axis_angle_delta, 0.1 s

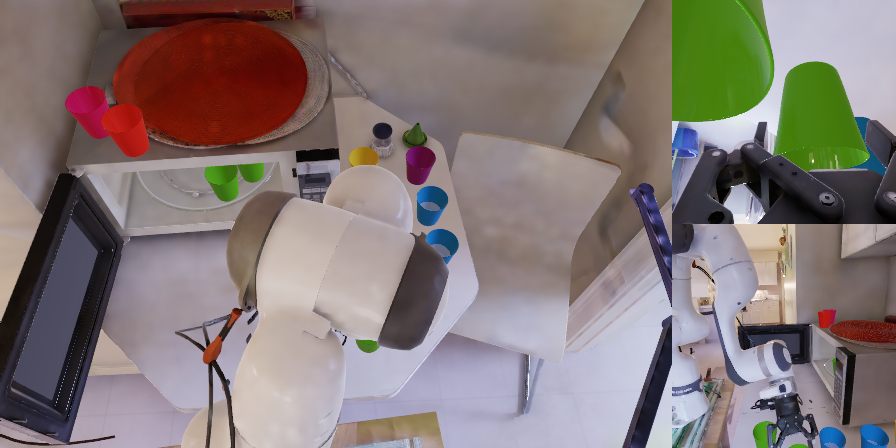R 385 -289 62, 10 -64 -76, 99 17 -1, 84. Camera -96 -73 1093, 54 -7 -84, -13 -99 0

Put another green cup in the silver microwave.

position: 0.1 -0.6 0.2; rotation: -0.92 -0.25 0.30 1.7; gripper: 4.4
